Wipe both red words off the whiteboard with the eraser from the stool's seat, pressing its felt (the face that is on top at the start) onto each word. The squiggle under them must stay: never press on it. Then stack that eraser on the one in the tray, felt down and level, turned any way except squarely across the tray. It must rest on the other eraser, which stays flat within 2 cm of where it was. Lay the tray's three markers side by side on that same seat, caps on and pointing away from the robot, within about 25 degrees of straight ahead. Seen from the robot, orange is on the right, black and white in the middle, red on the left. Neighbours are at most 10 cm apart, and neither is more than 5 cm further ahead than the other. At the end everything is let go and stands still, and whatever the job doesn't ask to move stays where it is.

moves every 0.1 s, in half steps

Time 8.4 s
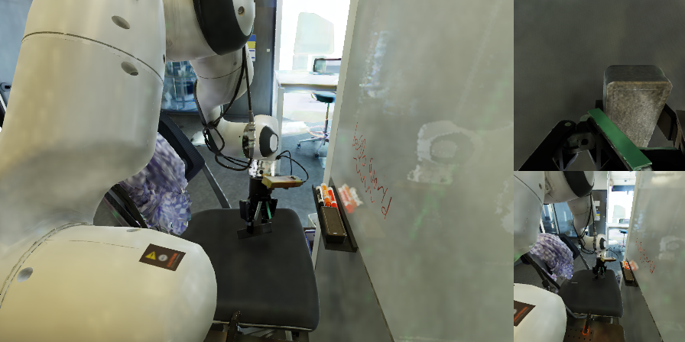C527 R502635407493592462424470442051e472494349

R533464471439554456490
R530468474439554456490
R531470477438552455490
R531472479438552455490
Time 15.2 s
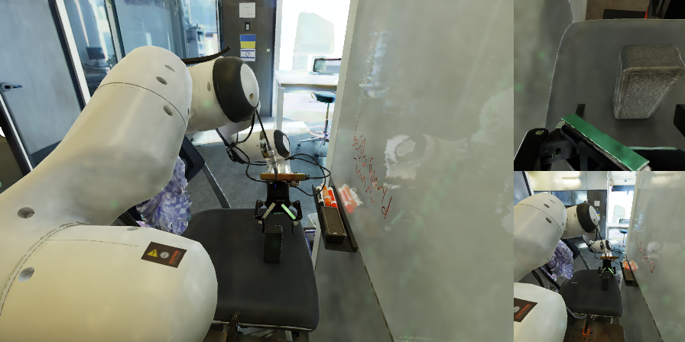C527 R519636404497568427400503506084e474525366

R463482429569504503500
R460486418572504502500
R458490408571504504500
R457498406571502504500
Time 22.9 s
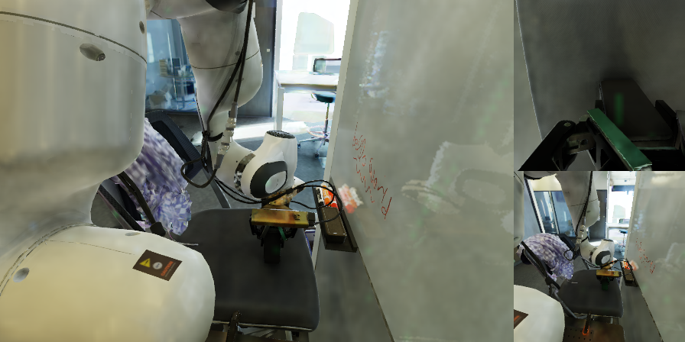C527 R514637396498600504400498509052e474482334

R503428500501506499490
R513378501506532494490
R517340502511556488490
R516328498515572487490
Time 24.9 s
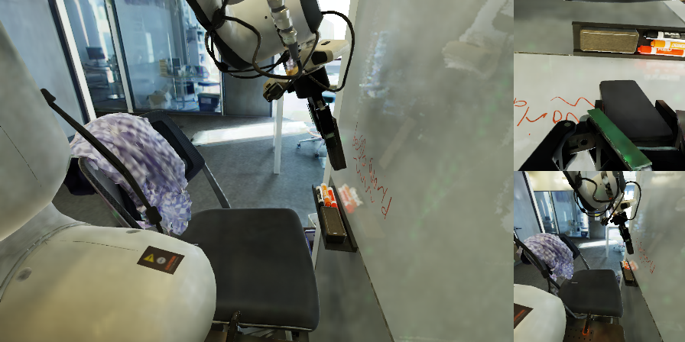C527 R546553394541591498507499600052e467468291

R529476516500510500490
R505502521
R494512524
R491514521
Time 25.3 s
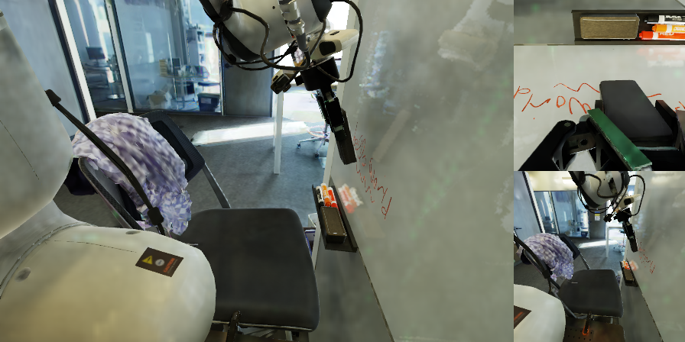C527 R549550394542591496511499599052e468468292

R489512520
R488510519
R488506516
R492502512
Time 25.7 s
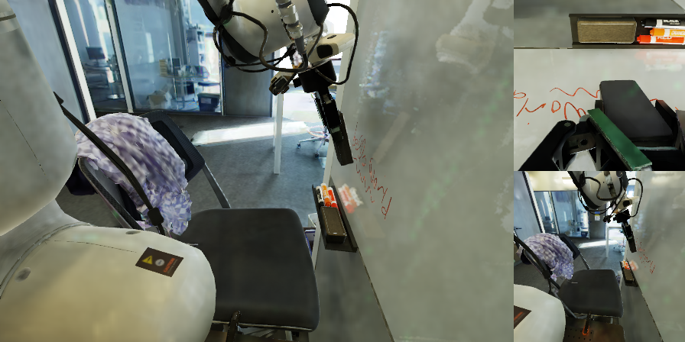C527 R548552396541591496511500599052e468468294

R496500504
hold
hold
R501498496
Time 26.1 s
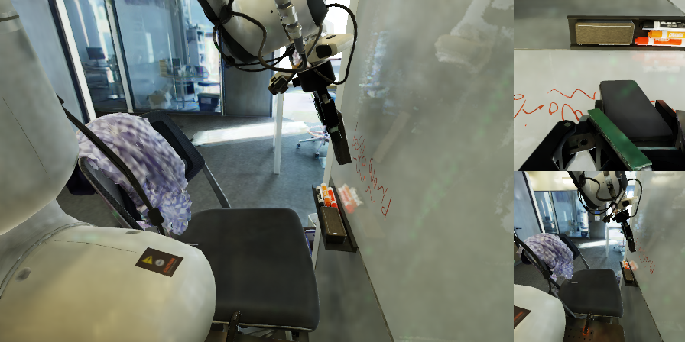C527 R548552397540591496510500599052e468468295

R501498496
R501498496
R501498496
R501498496
R501498496
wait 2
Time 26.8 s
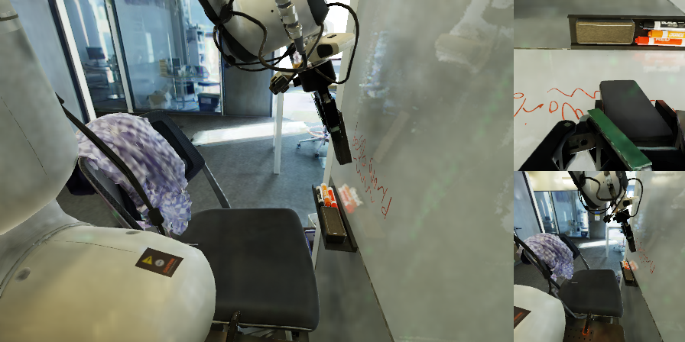C527 R548552397540592496510500600052e468468295

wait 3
R497504497
R497504497
R511502497
R525502497499500504490
R538502498
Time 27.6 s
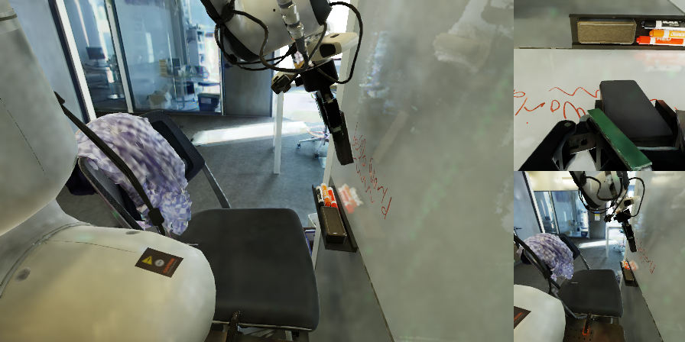C527 R549552396539592496510500600052e468468295

R547500500500500506490
R555494506498500490490
R558490511499500477490
R548492516498498476490
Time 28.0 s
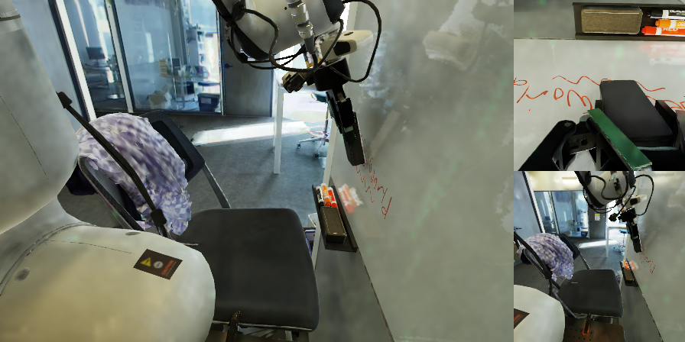C527 R555551394540591496509501600052e469468295

R544492517499500472490
R543494516501500470490
R547494514499500469490
R541496515501500473490
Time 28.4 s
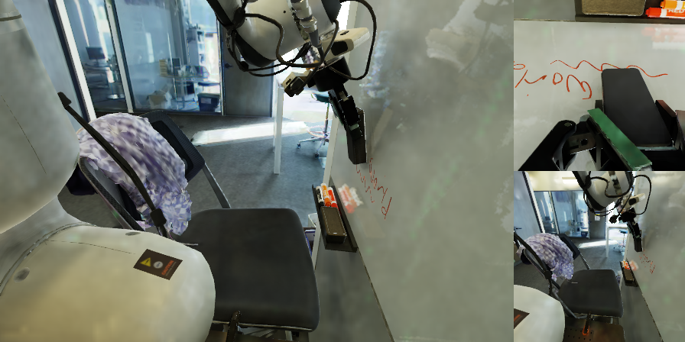C527 R558549394549587494509502600052e469468295

R540498516502500477490
R540500513502500477490
R541500515502500477490
R540502513502500477490
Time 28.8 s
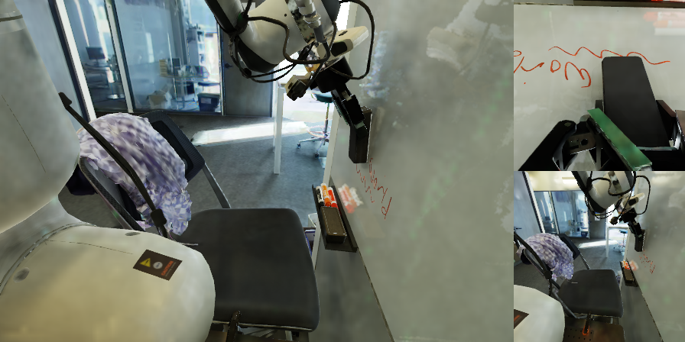C527 R562548394555583493509502600052e469468296

R531504513502500480490
R526506513502500486490
R520506514503498489490
R517506514503498491490
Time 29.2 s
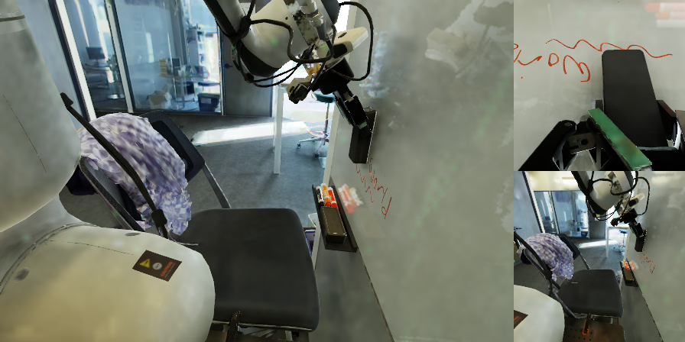C527 R563548394558581493510502600052e469468296

R516506512503498491490
R516506512503498491490
R513506512503500491490
R512504511503500494490
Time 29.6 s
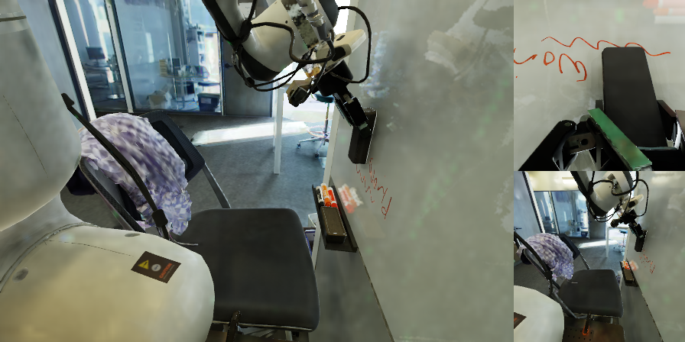C527 R564548395560580494509501600052e469468297

R510502507
R510500504
R510498501
R510498501
R513500521
R518502539
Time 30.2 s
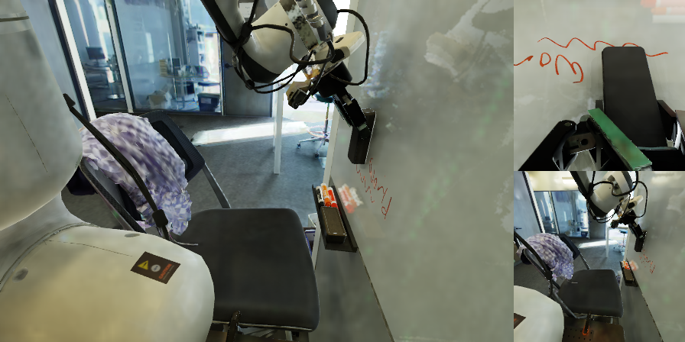C527 R564549396561579495509500600052e469468298

R520502558
R522498573
R522494582
R521492586
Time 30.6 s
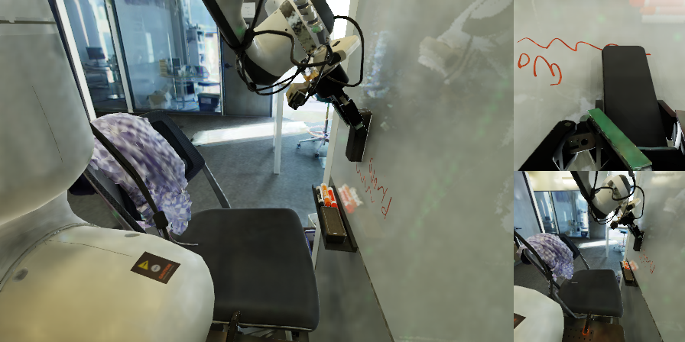C527 R565550403561579495508500600052e470469304

R519490587
R519488587
R498484572
R500500500500500500490
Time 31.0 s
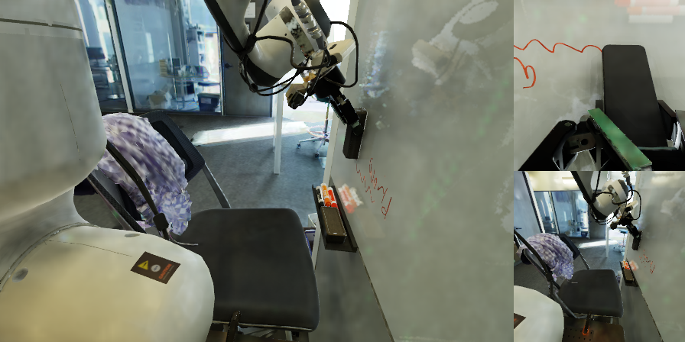C527 R566551410562578495508500600051e471471310

R500500500
R498506487
R495500487
R497498489
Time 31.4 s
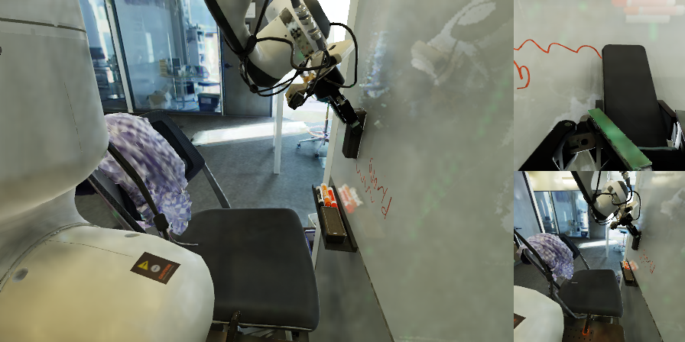C527 R566552411562578496508500600051e471471311

R497496489
R497496489
R484486488
R474474487497502500490
R458464463487502502490
R443456441475504503490
R445464448477502503490
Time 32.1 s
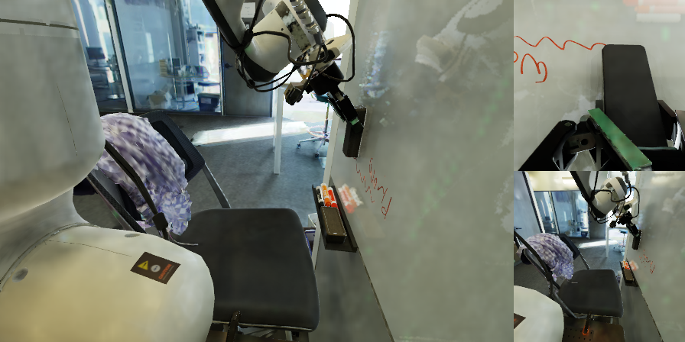C527 R565550407562578491510503599051e471470310

R449472435473500505490
R457480420468498505490
R462486412465498505490
R464492405463496507490
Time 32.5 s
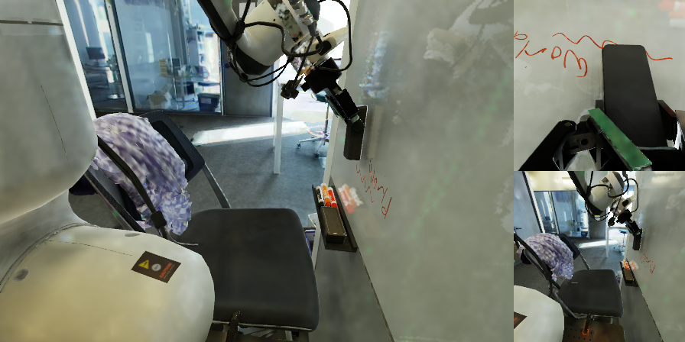C527 R561547396561576478512518598051e469469305

R462496401462496508490
R464498405462496508490
R465500403462496508490
R466502402461496507490
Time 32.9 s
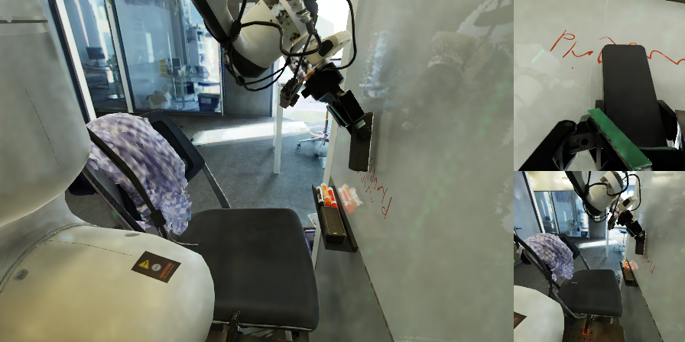C527 R559548382559572465511535593051e468469302

R468504406463496507490
R474512406463496507490
R481520404465496508490
R486520413468496508490
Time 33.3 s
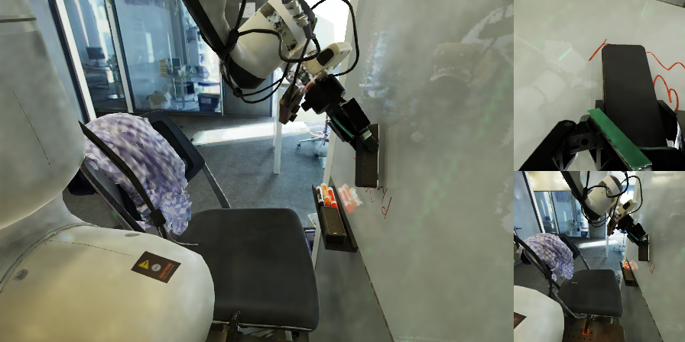C527 R558551369559566454511551586051e468468300

R501522426475496506490
R513520440480496506490
R519512457489498506490
R521506473494498506490
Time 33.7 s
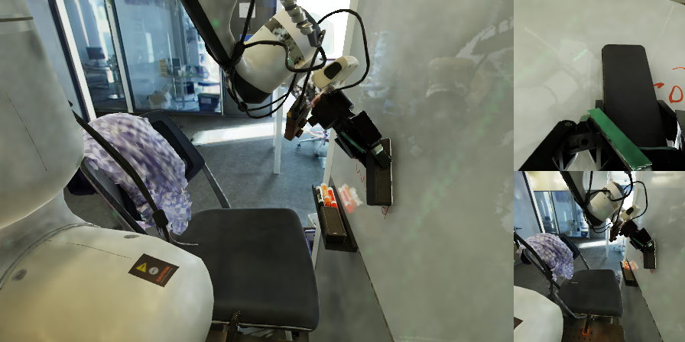C527 R561555361558562448510558581051e468468299

R511500488497496506490
R508498494497496506490
R507486504500496506490
R509476514503496503490
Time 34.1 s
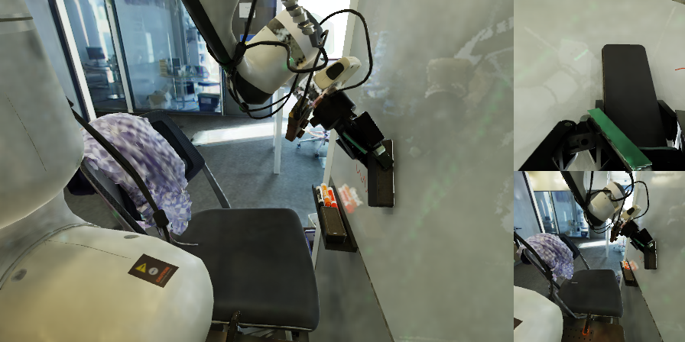C527 R561555360558563448510558581051e468468299

R509464525506496503490
R511454535509496503490
R513446548511496503490
R513444556514498502490
R513452562514498502490
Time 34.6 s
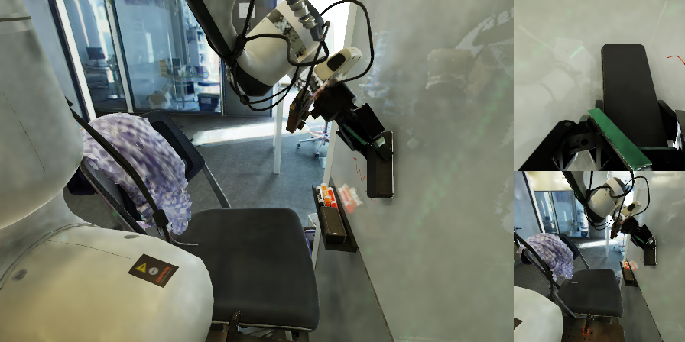C527 R562552364558564451510555583052e468468299

R512462566514498502490
R500500500500500500490
R500500500
R498506490
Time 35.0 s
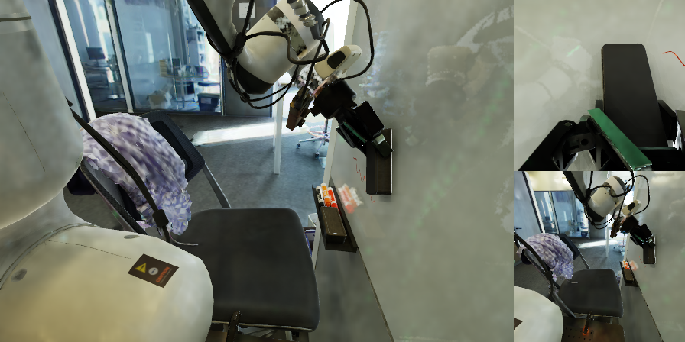C527 R562551365559565452509554584051e468468299

R498504493
R498502496
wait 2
R473496499499500501490
R448492503497498503490
R431510520485484522490
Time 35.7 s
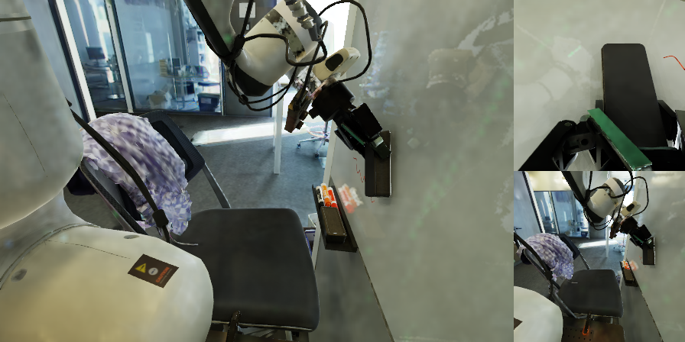C527 R560552365559564451508555583051e468468299

R419528533471468542490
R418544543462458560490
R425554547455452568490
R433558555452450571490
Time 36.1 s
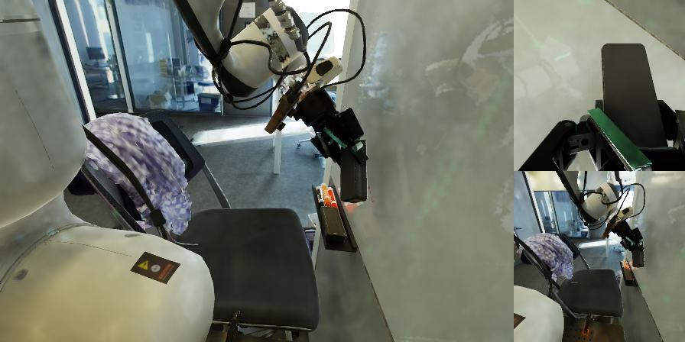C527 R551559369552570451477567571051e468469302

R439556561451448572490
R445558566451448572490
R449556568451448572490
R458558570448448572490
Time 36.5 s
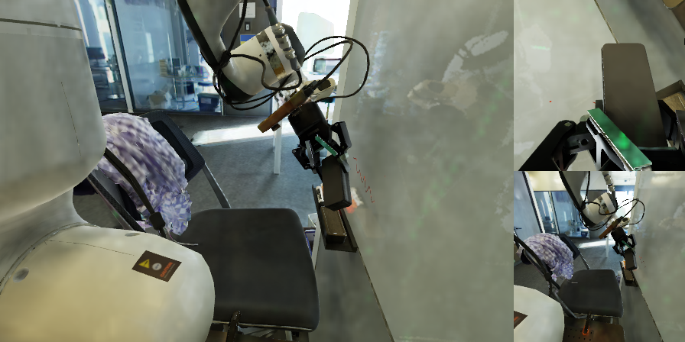C527 R545568375543574448443567547051e469471311

R465558572448448572490
R478562573448450572490
R486564575450450573490
R499568576450450573490
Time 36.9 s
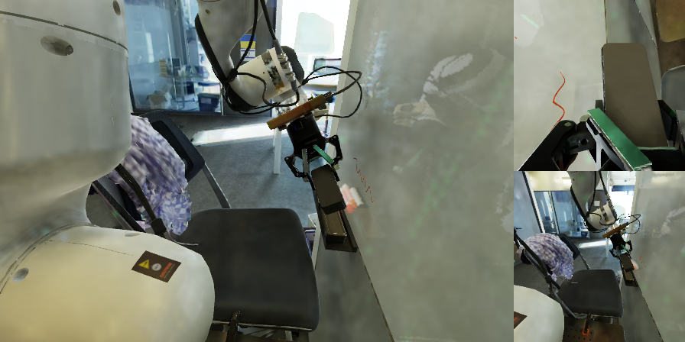C527 R543578382534572439415551512051e473477327

R506570578451450575490
R512574578452452573490
R516578579454452572490
R517572566466466556490
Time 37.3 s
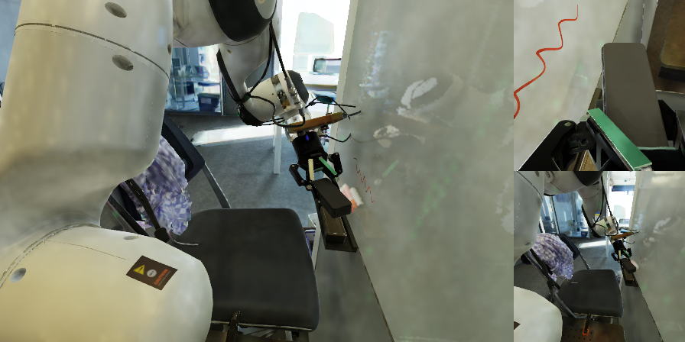C527 R547589389528566430404519479051e478490343

R517566552477480539490
R514552538488492524490
R509542528495498517490
R501530525499500513490
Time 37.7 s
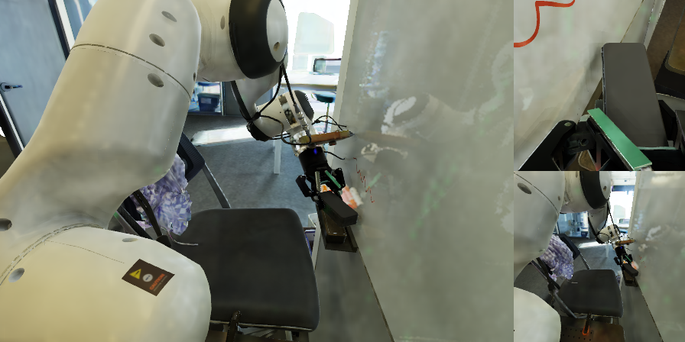C527 R553601392526562426405503469051e484502352

R494524524502500510490
R487520526503500508490
R484520526504500507490
R484520526504500507490
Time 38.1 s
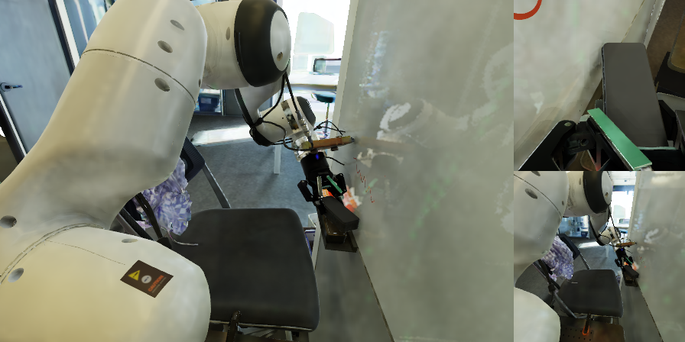C527 R554604392526561425405502469051e485504353

R484522526504500507490
R484522526506502506490
R485522527506502506490
R485516527506502506490
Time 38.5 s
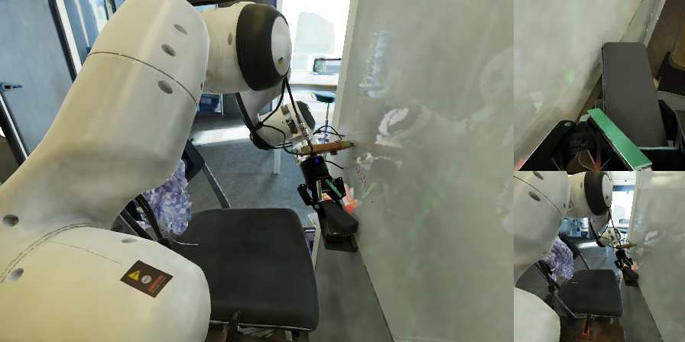C527 R554608392526561425405501469051e485506354

R485510527506502506490
R485504527506502506490
R485504527506502506490
R484504526506502506490
R484504526506502506490
